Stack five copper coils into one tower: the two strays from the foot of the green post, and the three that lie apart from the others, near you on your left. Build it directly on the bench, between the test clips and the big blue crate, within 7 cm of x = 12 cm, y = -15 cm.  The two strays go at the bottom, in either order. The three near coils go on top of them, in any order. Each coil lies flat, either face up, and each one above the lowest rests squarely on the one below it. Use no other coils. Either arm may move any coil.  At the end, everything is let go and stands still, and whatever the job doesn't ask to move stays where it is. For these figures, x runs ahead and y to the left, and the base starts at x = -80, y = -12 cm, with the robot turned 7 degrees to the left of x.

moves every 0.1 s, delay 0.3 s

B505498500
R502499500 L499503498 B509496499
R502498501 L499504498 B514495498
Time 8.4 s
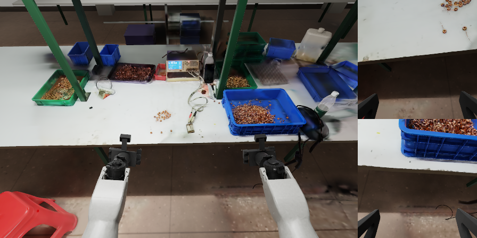C550 R590684365508562578599486502089e581652215 L440683363491563577599515499089e450652213 E500549

R501499500 L499503499 B517493498
B518492498
B519492498
B519492497
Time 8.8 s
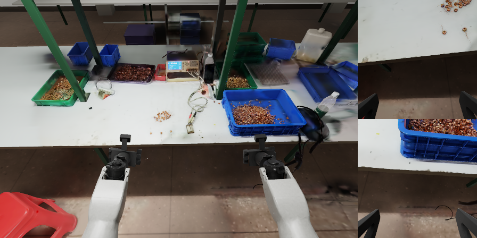C549 R588685361509562578599486500089e578653210 L438684361492563578599515498089e446653210 E500549

B519492497
B519492497
B518492497
B518492498
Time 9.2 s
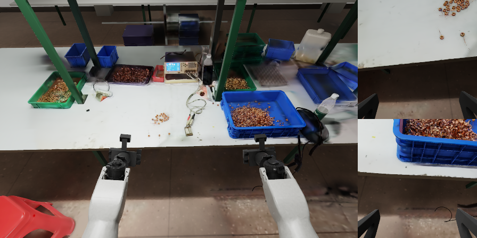C549 R592684364508562578599486501089e583652213 L442683363492563578599515499089e451652212 E500549

B518492498
B519492497
B519492497
B519492497
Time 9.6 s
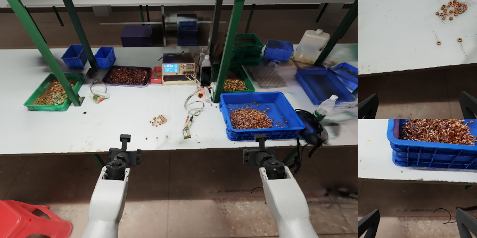C549 R589684361508562578599486501089e579653210 L438683360492563578599515499089e447652209 E500549

B519492497
B519492497
B519492497
B519492498
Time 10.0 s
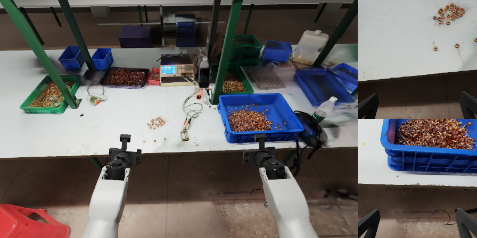C549 R591690361508562578599486501089e581658210 L440689360492563578599515499089e449658209 E500549

B518492498
B518492497
B518492497
B518492497
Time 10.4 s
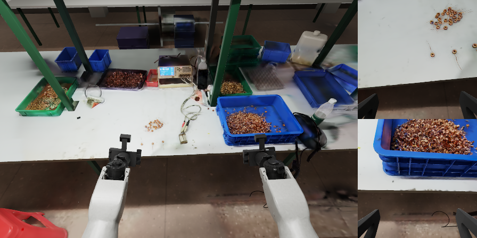C548 R587682364509562578599486500089e577650213 L437681364492563578599515498089e445650213 E500549

B519491497
B519491497
B519492497
B519492497
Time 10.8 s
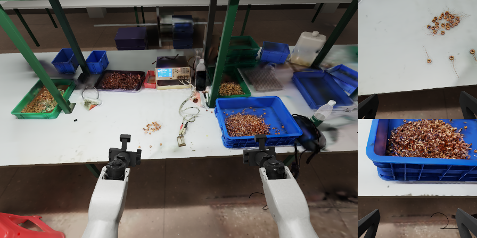C548 R593683363508562578599486501089e582651212 L442682363492563578599515498089e450651212 E500549

B519492498
B519492498
B519492497
B519492497
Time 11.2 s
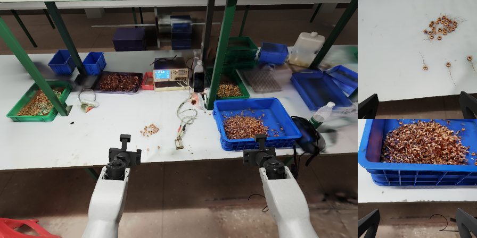C549 R590684361508562578599486501089e580652210 L440683361492563578599515498089e448652210 E500549

B518492497
B518492497
B518492497
B519492497
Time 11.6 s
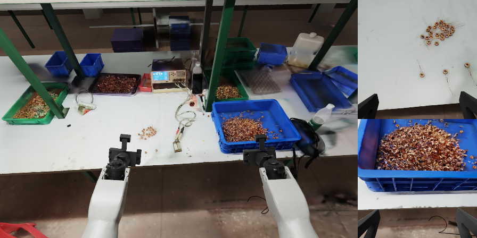C549 R591685366509562578599486500089e579653215 L440684367493563578599515497089e447653216 E500549

B519492497
B519492498
B519492498
B519492498
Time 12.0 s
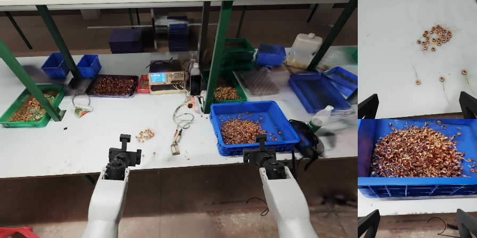C549 R590682363509562578599486500089e579650213 L439681363492563578599515498089e447650212 E500549

B519492497
B519492497
B518492497
B518492497
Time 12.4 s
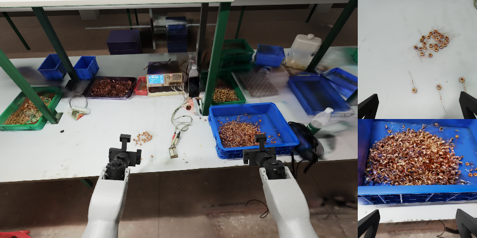C549 R592685363508562578599486501089e582653213 L441684362492563578599515499089e451653211 E500549

B518492497
B519492497
B519492497
B519492497
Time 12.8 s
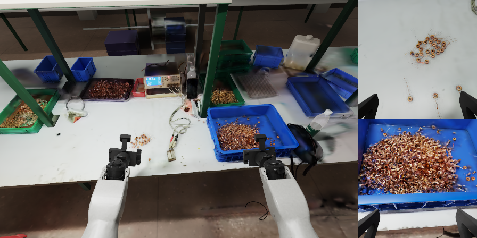C549 R594686364507562578599486502089e586654213 L444685361491563577599515500089e455654210 E500549

B519492497
B519492498
B519492498
B519492497
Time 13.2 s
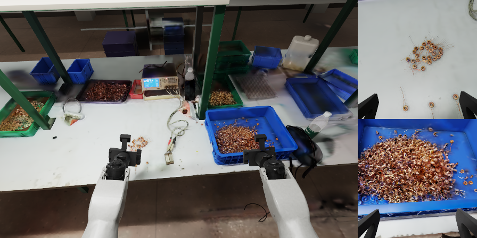C548 R590682363508562578599486501089e581650212 L440681362491563577599515499089e449650211 E500549

B519492497
B518492497
B518492497
B518492497
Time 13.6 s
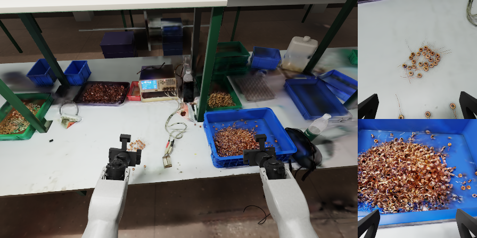C548 R590683363508562578599486501089e580651213 L439682362492563578599515499089e449651211 E500549

B519492497
B519492498
B519492497
B519492497
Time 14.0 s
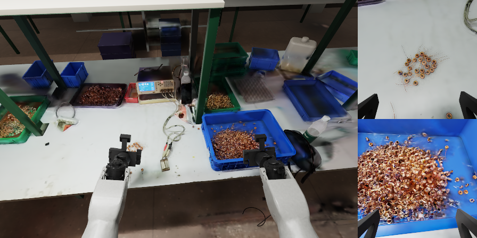C549 R589685362508562578599486501089e579653211 L438684361492563578599515499089e447653210 E500549

B519492497
B519492497
B519492498
B519492498
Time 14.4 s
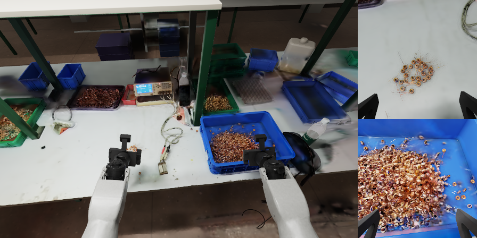C549 R591686362508562578599486501089e582654211 L441685360491563577599515499089e450654209 E500549

B518492497
B518492497
B518492497
B519492497
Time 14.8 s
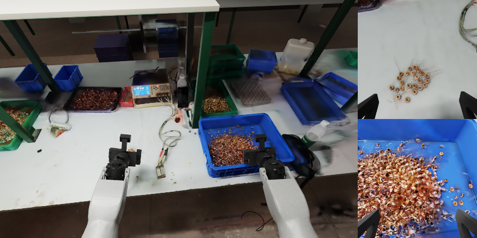C549 R590683365508562578599486502089e581651215 L440682364491563577599515499089e449651213 E500549

B519492498
B519492498
B519492497
B519492497
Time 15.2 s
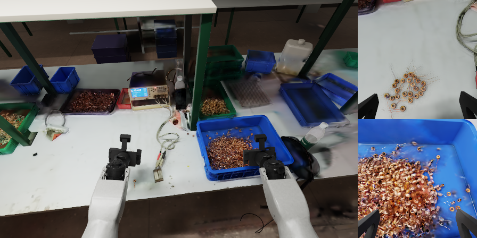C549 R594686359508562578599486501089e584654208 L443685358492563578599515499089e452654207 E500549

B519492497
B519492497
B519492497
B519492497
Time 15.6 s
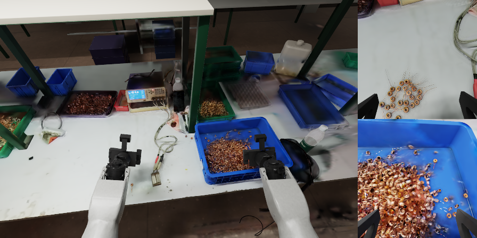C549 R590685369508562578599486502089e581653218 L439684367491563577599515499089e449653216 E500549

B519492497
B519492497
B518492498
B518492498
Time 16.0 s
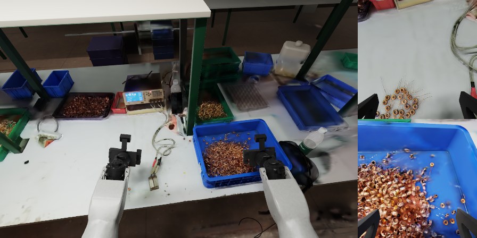C549 R594683362508562578599486501089e584651211 L444682361492563578599515498089e452651210 E500549

B518492497
B519492497
B519492497
B519492497
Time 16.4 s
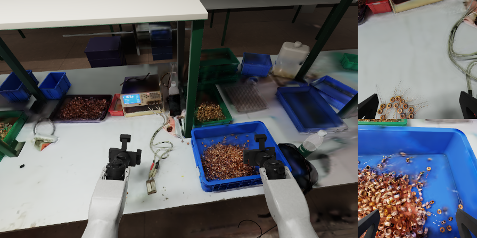C549 R590685363508562578599486501089e581653212 L440684361491563577599515499089e449653210 E500549

B519492497
B519492497
B519492498
B514494498
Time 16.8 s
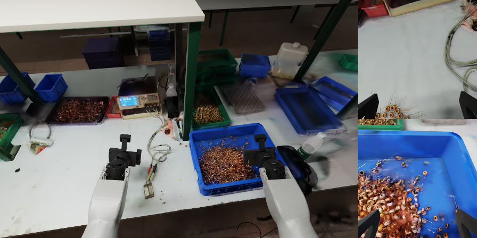C548 R592686363508562578599486501089e583654212 L442685362492563578599515499089e451654211 E500549

B509495499
B505497500
hold
hold
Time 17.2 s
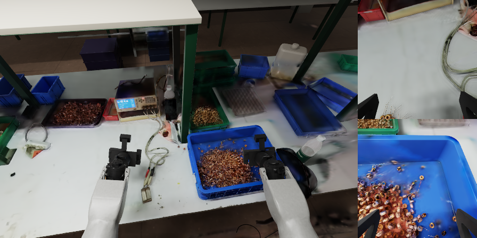C549 R591682366508562578599486501089e581650215 L440681365492563578599515499089e449650214 E500549

hold
L512501502500501499460
L525501504500502498460
L536502506500503497463
L540501508500503497484
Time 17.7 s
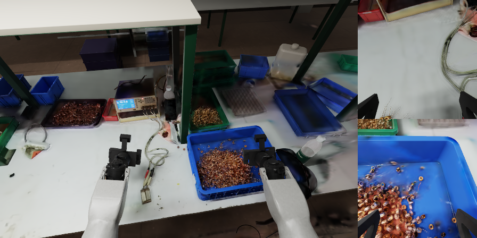C549 R589685361509562578599486500089e578653211 L439684362493563578599515498074e447653211 E500549

L533501507500502497500
L532501507499502497500
L535502507499502497500
L533501507500502498500
